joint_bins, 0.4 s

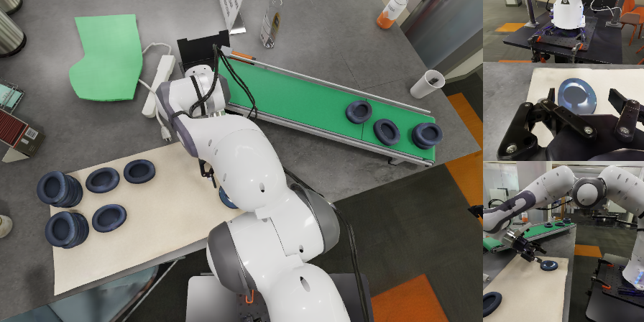R joints 21 63 -3 -57 2 59 -2, 470 166 66, -83 -29 -47, -33 94 0, 88. Camera 291 202 818, 32 -9 -94, -1 -100 9

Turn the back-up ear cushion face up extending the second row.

129 84 128 78 128 182 129 255
